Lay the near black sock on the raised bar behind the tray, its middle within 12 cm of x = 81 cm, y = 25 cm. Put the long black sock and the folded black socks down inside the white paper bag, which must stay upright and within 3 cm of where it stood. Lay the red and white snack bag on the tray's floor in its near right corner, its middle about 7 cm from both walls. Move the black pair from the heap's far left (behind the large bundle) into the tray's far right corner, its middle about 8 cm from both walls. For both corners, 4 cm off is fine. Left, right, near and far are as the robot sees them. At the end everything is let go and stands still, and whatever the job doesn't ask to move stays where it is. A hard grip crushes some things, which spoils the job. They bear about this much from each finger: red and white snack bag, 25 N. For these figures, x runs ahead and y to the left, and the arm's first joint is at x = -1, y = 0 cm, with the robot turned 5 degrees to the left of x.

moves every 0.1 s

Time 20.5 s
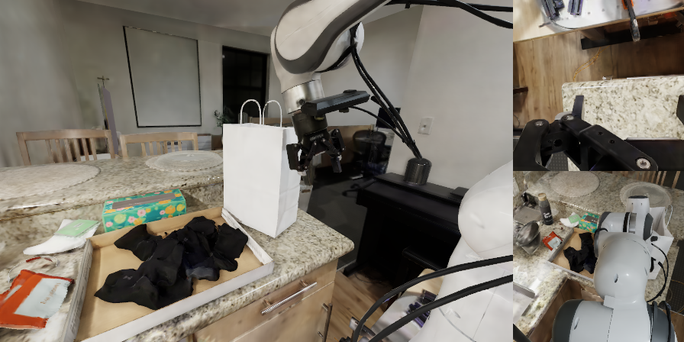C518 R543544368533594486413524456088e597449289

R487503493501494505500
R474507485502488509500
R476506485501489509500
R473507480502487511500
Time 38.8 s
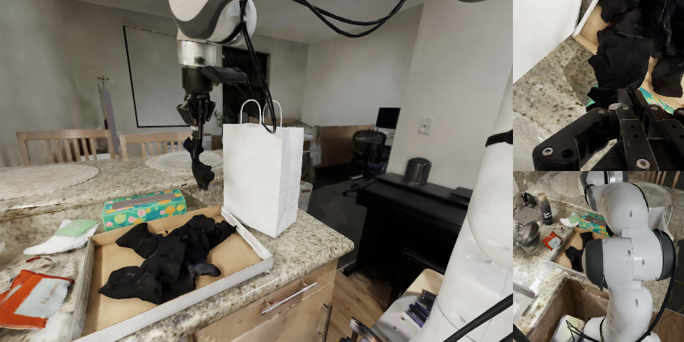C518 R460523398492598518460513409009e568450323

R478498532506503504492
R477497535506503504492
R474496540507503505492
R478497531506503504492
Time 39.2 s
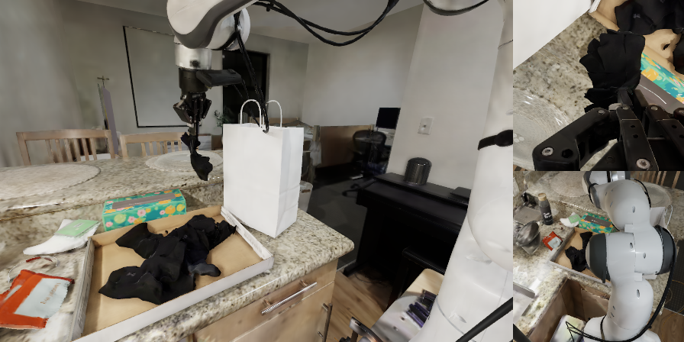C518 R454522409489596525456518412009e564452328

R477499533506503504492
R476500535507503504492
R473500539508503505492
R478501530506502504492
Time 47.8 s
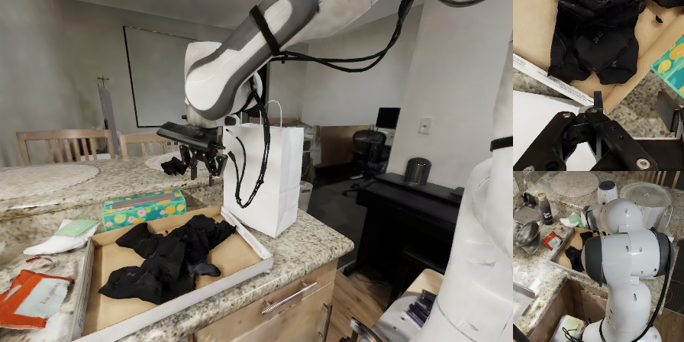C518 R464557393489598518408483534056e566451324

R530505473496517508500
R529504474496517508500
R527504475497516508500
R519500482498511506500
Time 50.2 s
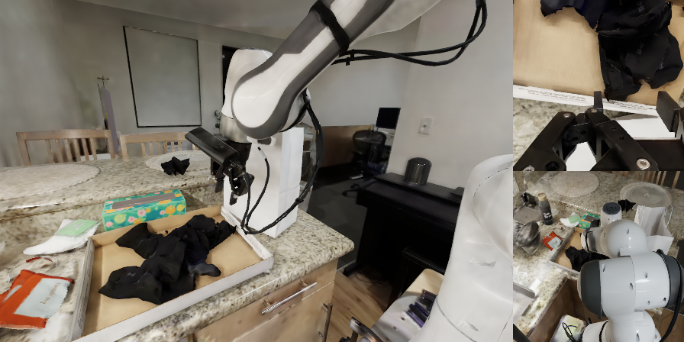C518 R481561379481597517428474564056e583446312

hold
hold
hold
hold
hold
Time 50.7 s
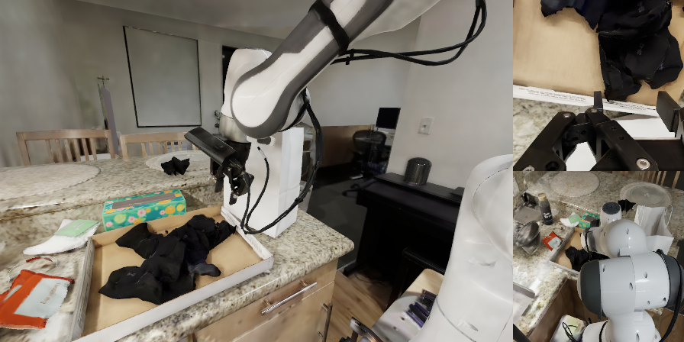C518 R481561379481597517428474564056e583446311

hold
hold
hold
hold
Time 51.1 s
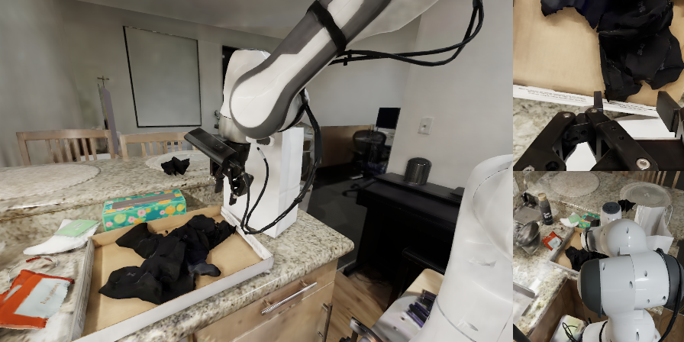C518 R481562380481597516427475564056e582446312

hold
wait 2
R501512507500502500500
R501525515500503500500
R501535520501505501500
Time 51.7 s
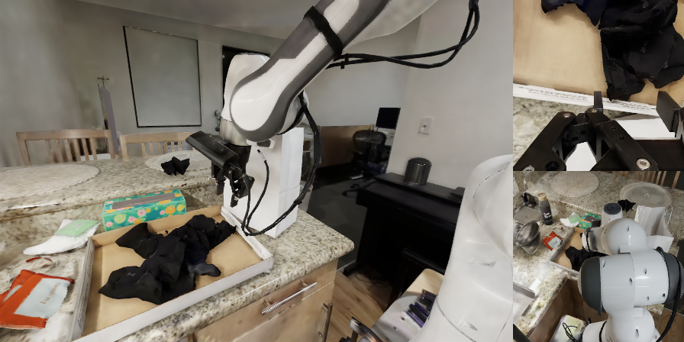C518 R482565381482597516428476565056e580447314

R498542524501506501500
R497545526501506501500
R497541524502506501500
R496541520503505501500
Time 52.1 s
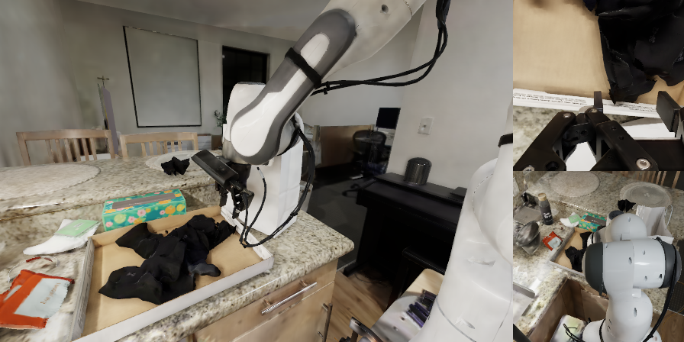C518 R483577387483597516431477568056e572449321

R495542516503504501500
R495542510502503501500
R495542507502502502500
R495533505502501502500
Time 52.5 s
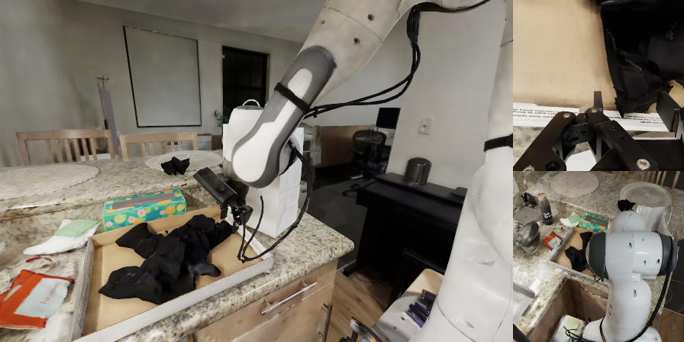C518 R483590390484597516432477569056e564452328

R496524504502501502500
R496512503502501501500
R496504503503501501500
R497502502503501501460
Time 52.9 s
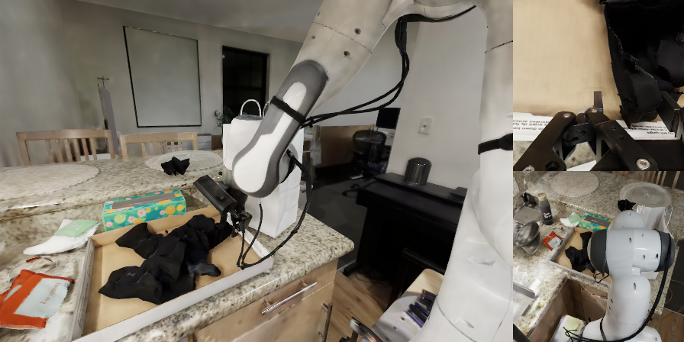C518 R482593390483597516432477569054e561454331

R498503502502502501460
R499503501502502501460
R501505498501501501460
R503507495501501500468
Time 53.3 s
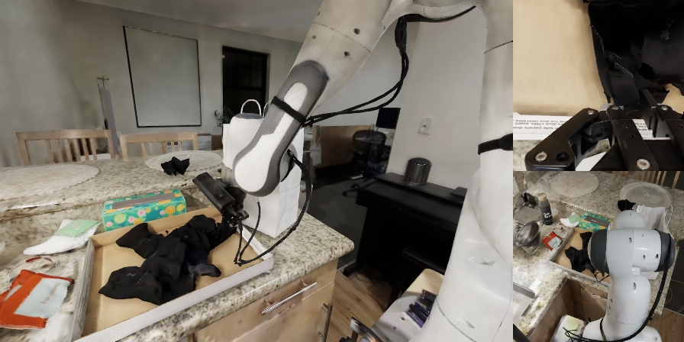C518 R481592392482597519433474569020e561454331

R504509493500501499477
R504508494499501499484
R504507494499500500484
R504507494499500500484
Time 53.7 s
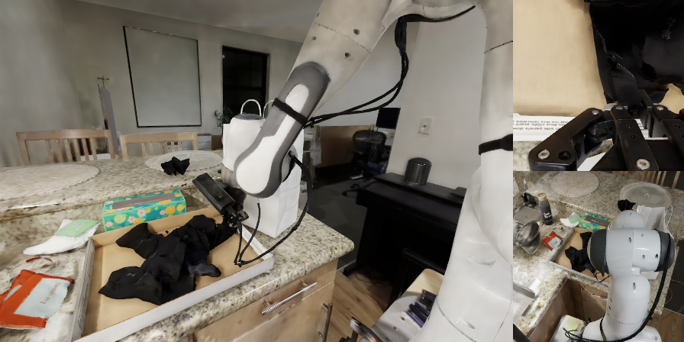C518 R481592392482597519433474569017e561454331

R504507494
R504507494
R503507494
R503507494
R503496494
R503484494
R504465494497500498490
R504446493495500496490
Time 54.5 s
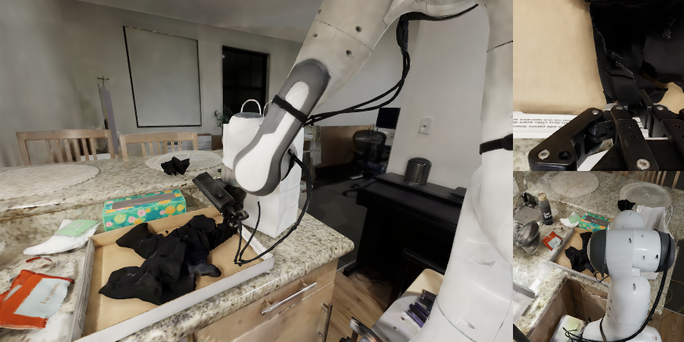C518 R481590391484597518433476570017e563453329

R502425495493499494490
R501412497492499493490
R501430497494498496490
R501431496493498496490
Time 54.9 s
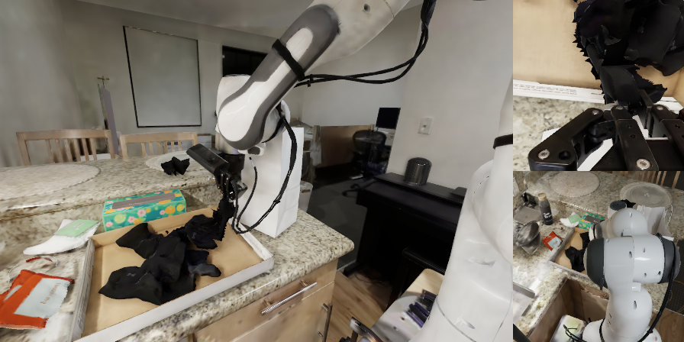C518 R482571391492599512432485572017e570449323

R502431495491498495490
R500423495489498493490
R498415496489498494490
R496435496491498497490
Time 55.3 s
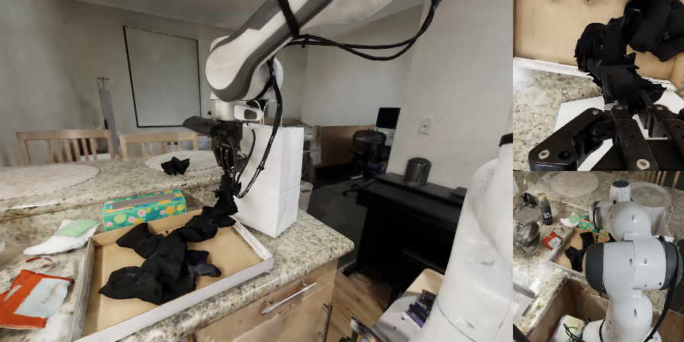C518 R483552391501600504433497574016e574448320

R495459495494497500490
R496480494495497501486
R497490493496497501494
R497492493496497502500
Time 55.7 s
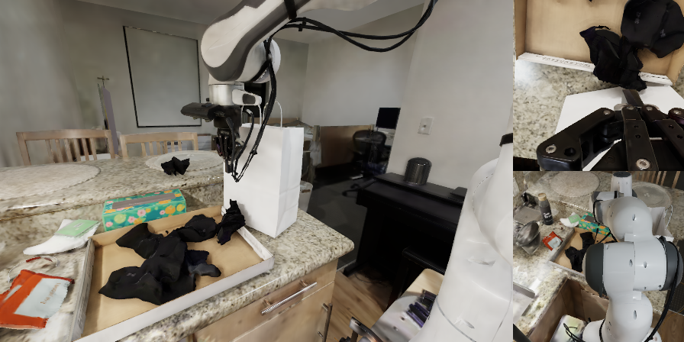C518 R483546392502600503432500574001e574448320

R500500500500500500500
R500500500500500500500
hold
hold
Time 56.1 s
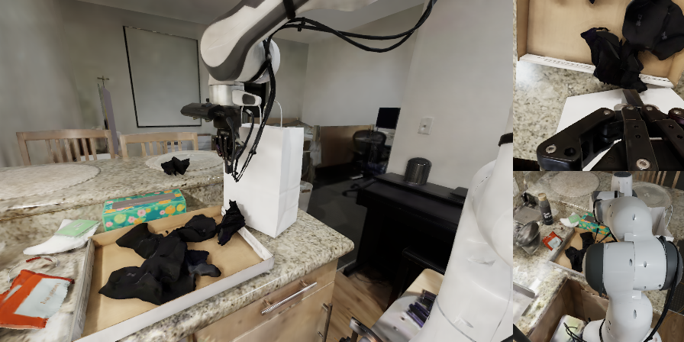C518 R483547391502600501432501573001e574448320

hold
R500498500
R500498500
R502510497506504504540
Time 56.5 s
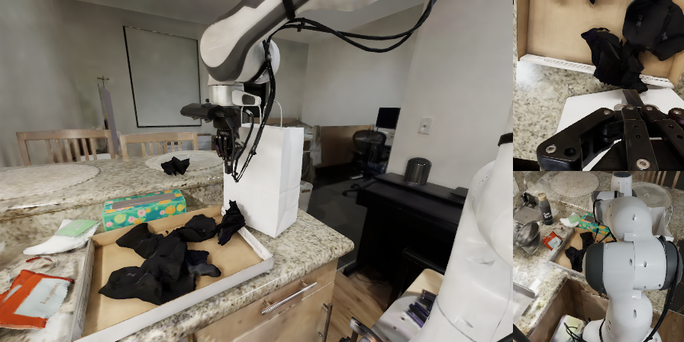C518 R482547391502600501432500573002e574448320

R503523495510507507540
R506535491515511510540
R512540487517512511540
R513528487513509508540
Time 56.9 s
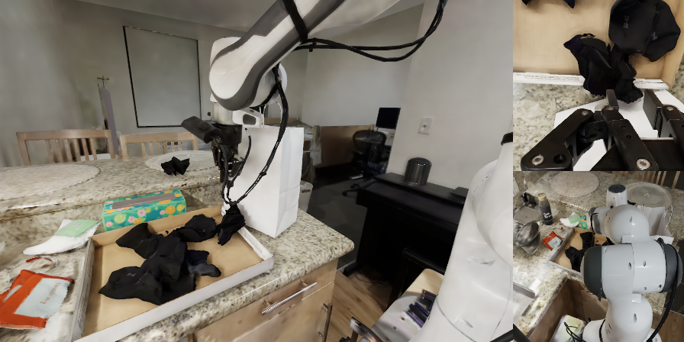C518 R481555391495599512439488578031e575448318

R514523487512508508537
R512518491512508509528
R511518492512508509519
R510513492509506507509
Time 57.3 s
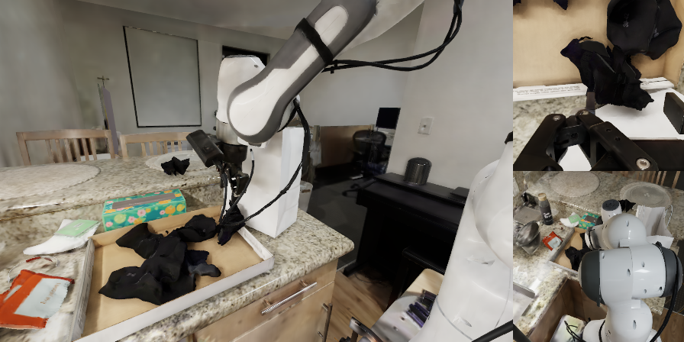C518 R483564388489597524447474580069e577447315

R509511492508505506500
R508508494507505506500
R507507495507505506500
R506507494506504505500
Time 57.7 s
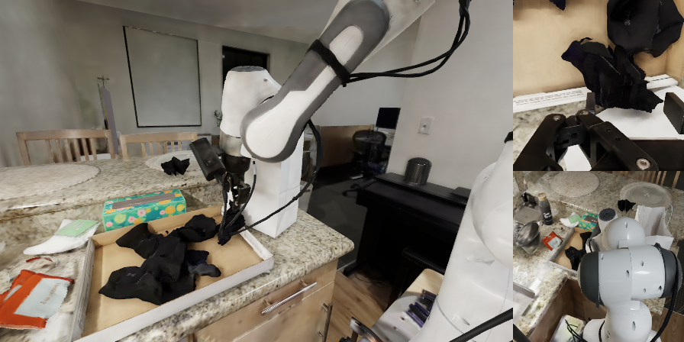C518 R484568387486595530451468581068e577447315

R506506494506504505500
R505506494506503505500
R504506494505503505500
R504505494504503505500
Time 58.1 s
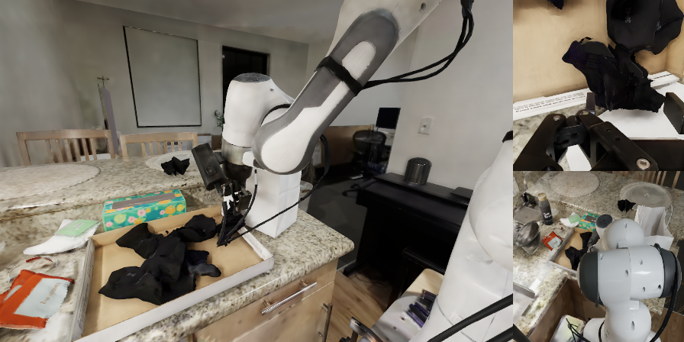C518 R485571386485593534455462581068e577447314

R503503495503502504500
R502501496502501503500
R501500496501501503500
R500499496
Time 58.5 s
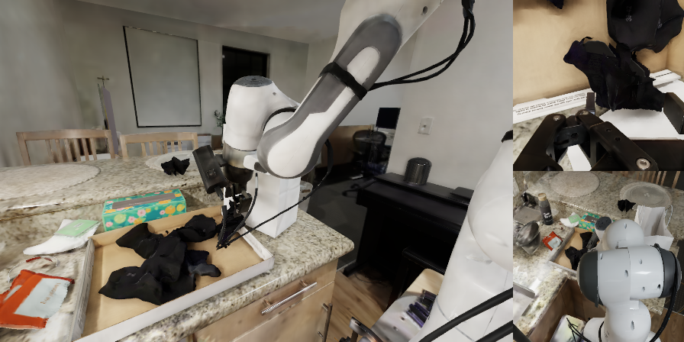C518 R486571386484592536456461581068e577447314

R500499496
R500499496
R501499496
R502499498
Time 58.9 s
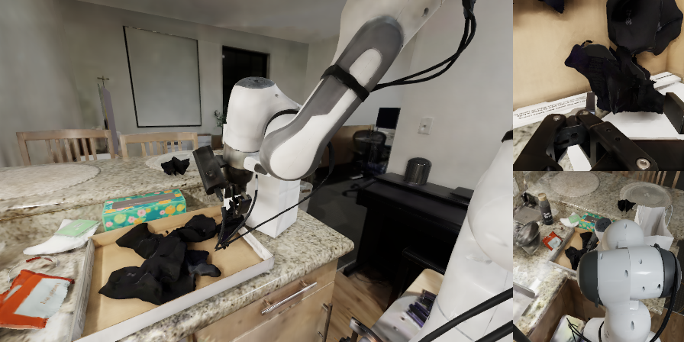C518 R485572385483592536457460581068e577447314

R502498499
R502497500
R501498500
hold
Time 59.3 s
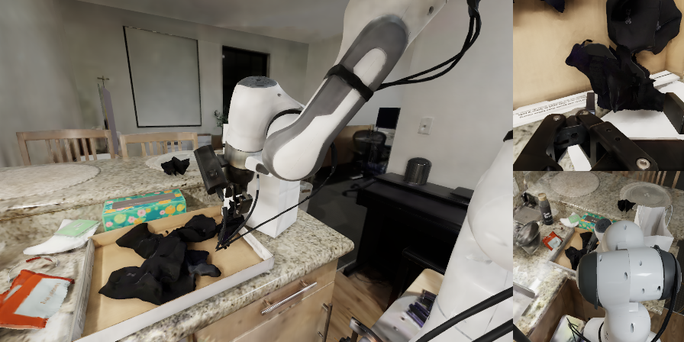C518 R486571385482591536458460581068e578447313

hold
hold
hold
R500515504501495500492
R499530507501491501492
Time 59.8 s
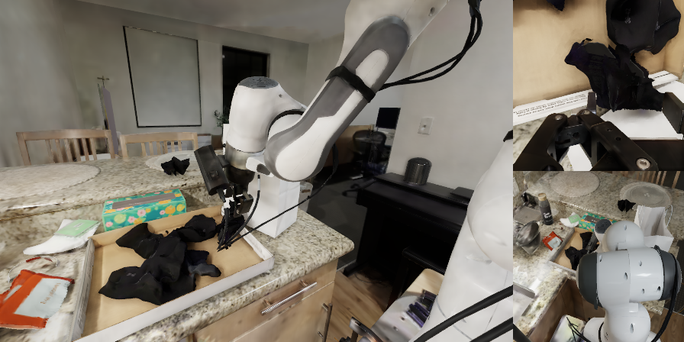C518 R486572386481591538455458579063e577447314

R499533507500491501494
R496541508498492501500
R492543510498492501500
R488541512498495501500
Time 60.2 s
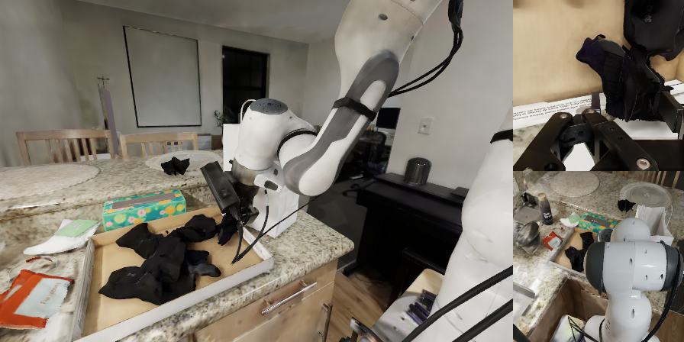C518 R487581387477590537449457574060e573449322

R485539516498497501500
R482537517
R481536517
R482531516
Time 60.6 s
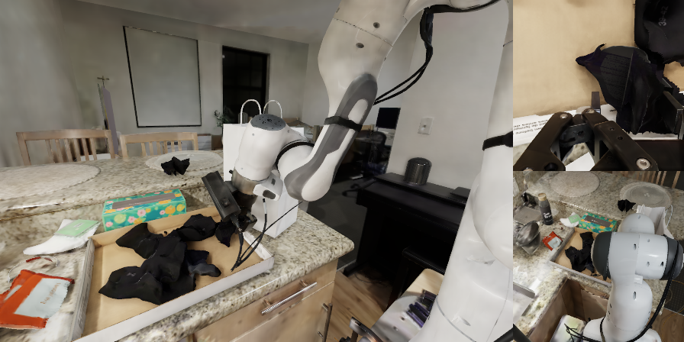C518 R485589390475591534447458574060e567452329

R483527516e456518506
R486519515501501498460
R489515511500501498460
R492512507500501498460
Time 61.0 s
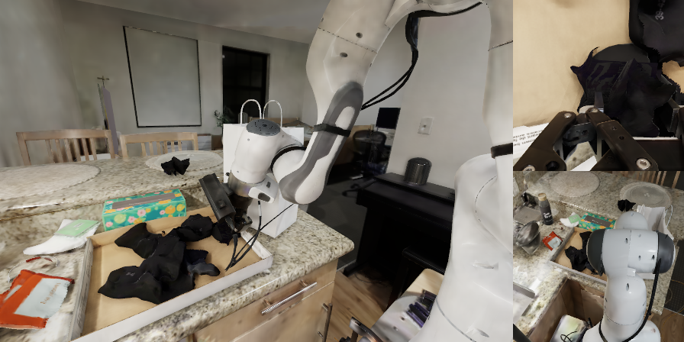C518 R483591393474590535449457574055e561454329

R495510505500500497460e483506497
R495507504500499497460e486504495
R496505503500499497460
R498505503500498497490
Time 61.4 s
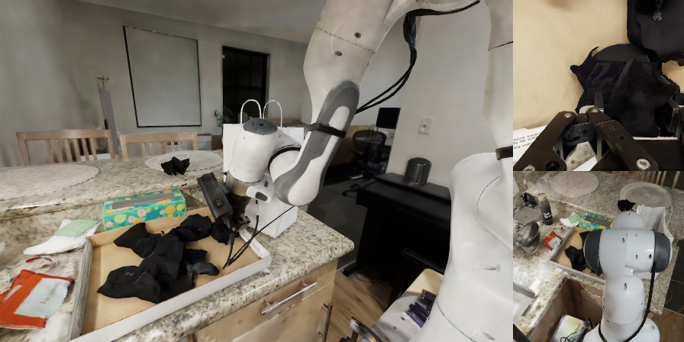C518 R481590393475590535450457575055e560454328

R499506503500498497490
R500498502499497496490
R499490500498496495490
R500482499497496494490
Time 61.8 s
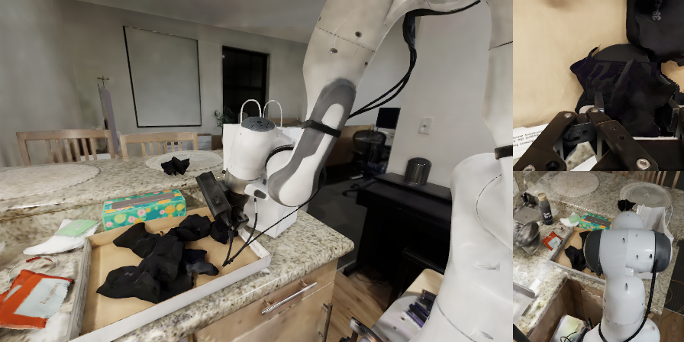C518 R480589393476591533448459575054e561453328

R502476498497495493490
R504472497497495493490
R506471496496495493490
R507480496497496494490
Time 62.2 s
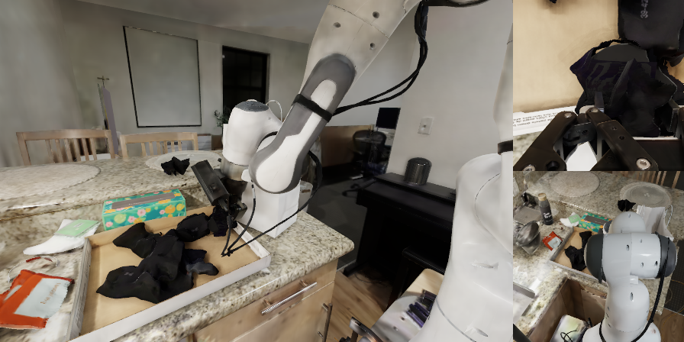C518 R479582393478593530445463575054e566451325

R506488496498497495490
R506496497499497496490
R505501497498498497490
R505503498498498497490
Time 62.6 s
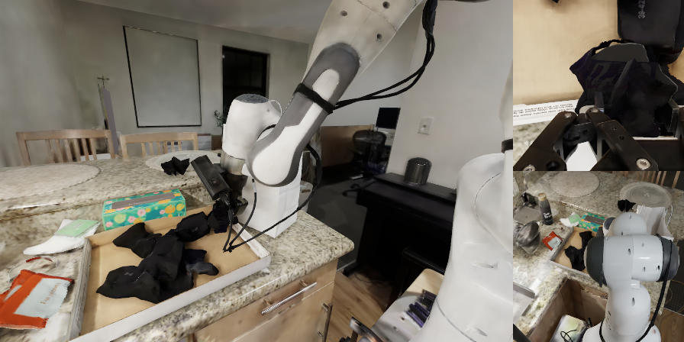C518 R480579393479593530443464574054e568450324

R505502498498498497490
R503501499499498498490
R502500499
hold
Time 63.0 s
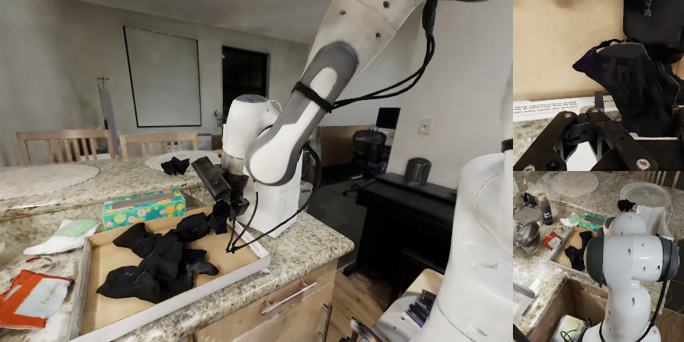C518 R481580392481594528441466573054e568450324

hold
hold
hold
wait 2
R499489497498499498490
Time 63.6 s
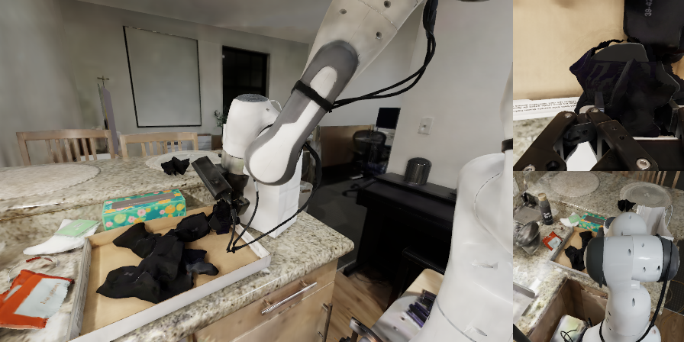C518 R481580392481594528441466573054e569450323

R498477494496497496490
R496464493494495494490
R494455493494494493490
R493448493492491492490
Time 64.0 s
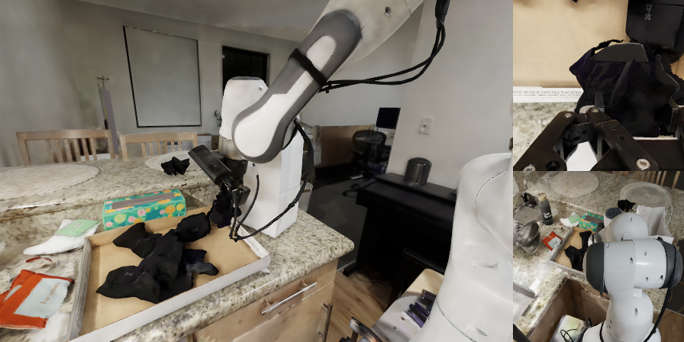C518 R482571390486597521436475573054e574448320

R493444493491490492490
R492442493490488491490
R492441494489488491490
R491441495489488491490
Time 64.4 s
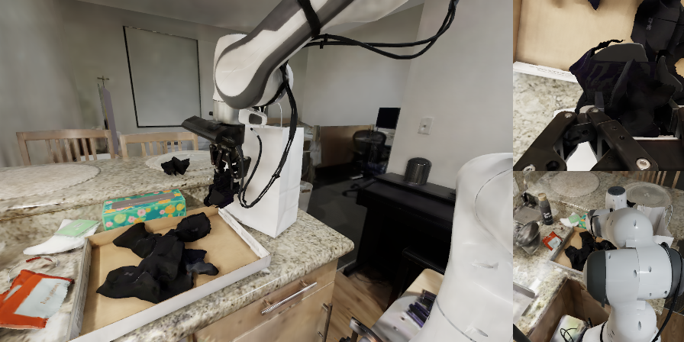C518 R482553386494599508426490566054e579447317

R490442497489488490490
R490462501493492493490
R490481506496496496490
R491498508499499498490
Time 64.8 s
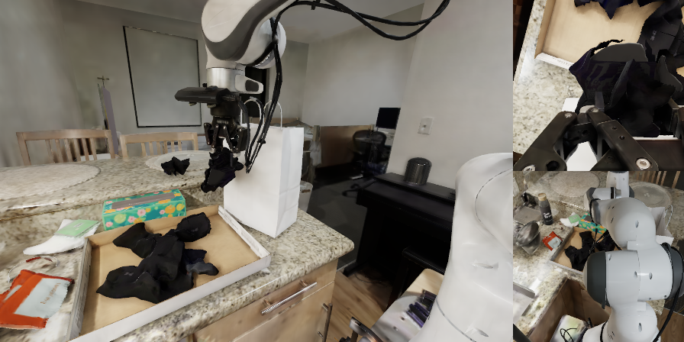C518 R481539383499600501420499560054e580447317

R492506509
R492507509
R492506509
R493504509
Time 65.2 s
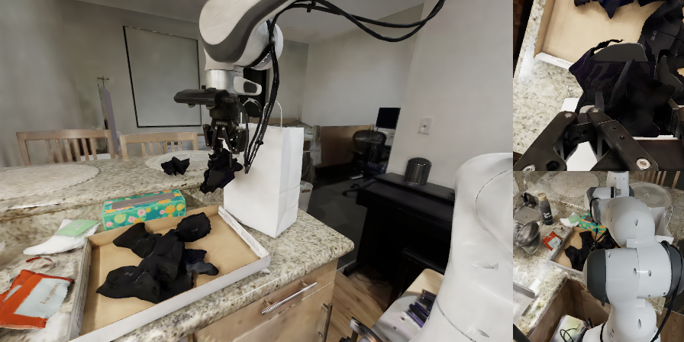C518 R481540384500600500420500559054e578447318

R494503507
R497501504
hold
hold
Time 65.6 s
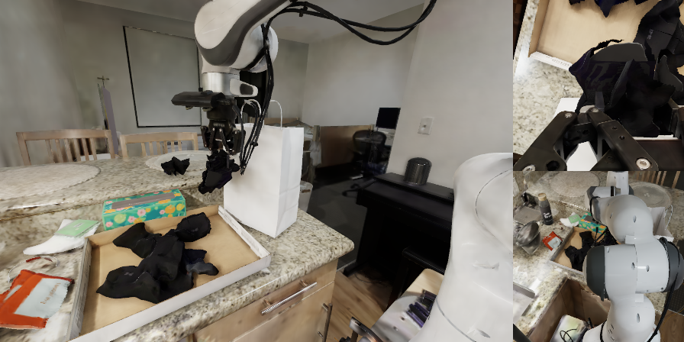C518 R479541386500600500420500560054e576448319

R502498499
R502498499
R502499499
R502499499
R502499499
R502499499
R502499499
R502499499
R502499499
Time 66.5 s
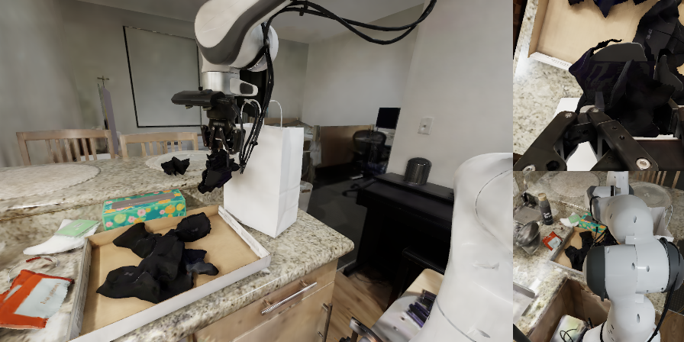C518 R479540386500600500420500560054e576448319

R502500499
R502501499
R502501499
R502502500
hold
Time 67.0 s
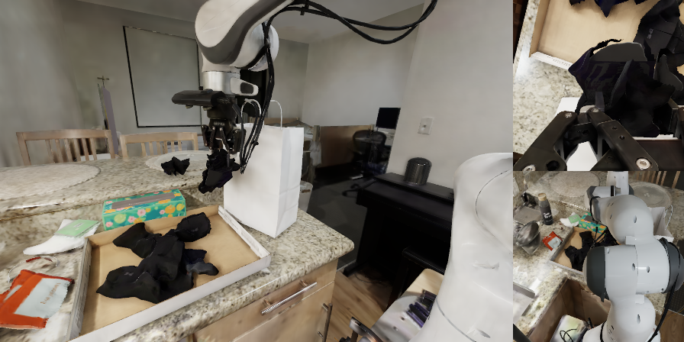C518 R479540386500600500420500560054e576448319

hold
hold
hold
hold
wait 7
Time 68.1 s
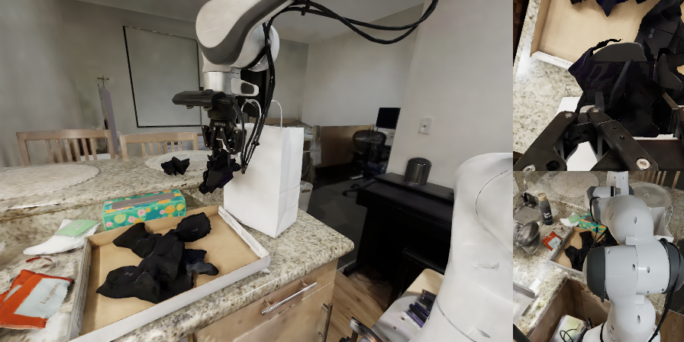C518 R480541386501600500420500560054e576447319

hold
hold
hold
hold
